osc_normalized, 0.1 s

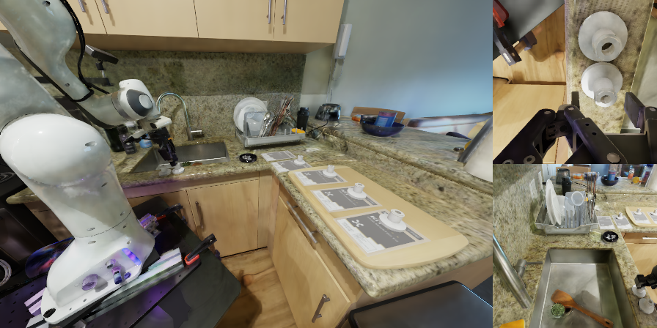R 280 241 226, 17 -14 -97, 58 81 -1, 51. Camera 41 -440 534, 66 60 -46, 66 -75 -2

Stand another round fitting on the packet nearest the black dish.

[-0.001, 0.001, -0.019, 0.000, 0.000, 0.000, -0.21]
